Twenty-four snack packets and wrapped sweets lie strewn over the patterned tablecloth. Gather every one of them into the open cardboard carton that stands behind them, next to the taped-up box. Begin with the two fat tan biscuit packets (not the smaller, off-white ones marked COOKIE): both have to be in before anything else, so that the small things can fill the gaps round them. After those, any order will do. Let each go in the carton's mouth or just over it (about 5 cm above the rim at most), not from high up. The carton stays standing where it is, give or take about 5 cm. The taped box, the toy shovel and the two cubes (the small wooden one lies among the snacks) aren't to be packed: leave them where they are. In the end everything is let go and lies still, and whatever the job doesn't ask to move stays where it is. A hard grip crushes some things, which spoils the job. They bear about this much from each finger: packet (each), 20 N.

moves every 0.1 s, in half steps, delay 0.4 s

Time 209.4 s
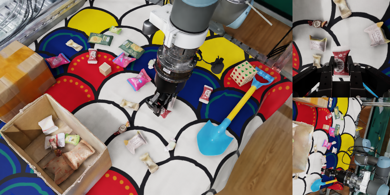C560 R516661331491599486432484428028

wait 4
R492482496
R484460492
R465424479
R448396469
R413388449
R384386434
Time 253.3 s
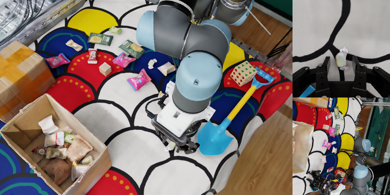C560 R527687314500600500581500441036

R499474498
R497442500495502504500
R495410496489502505500
R492378496481502511500
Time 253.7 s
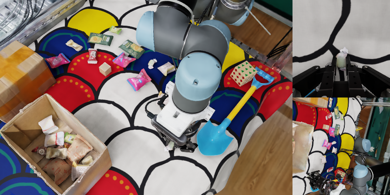C560 R527687314500600500581500441020

R491358494473500515500
R491364494473500515500
R492376496478500514500
R496412498484500509500
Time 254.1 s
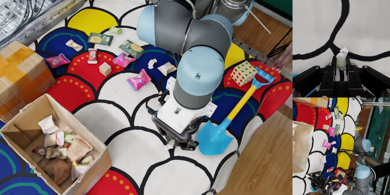C560 R527680314499600498581500441020

R497442500490500507500
R499466498494500505500
R499480498
R499488498
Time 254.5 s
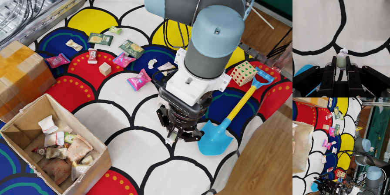C560 R526664313493599487581498441020

R500492500
R500496500
hold
hold
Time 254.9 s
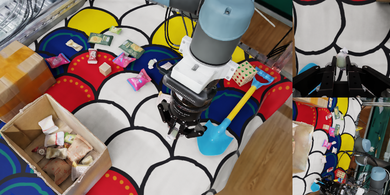C560 R526661313491599486581498441020

hold
hold
R492480499
R482458496
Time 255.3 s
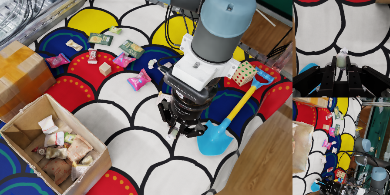C560 R525660313491598485581498441020

R460422490
R438392483
R401384473
R370386464
R341404455
R320418451
R308438448
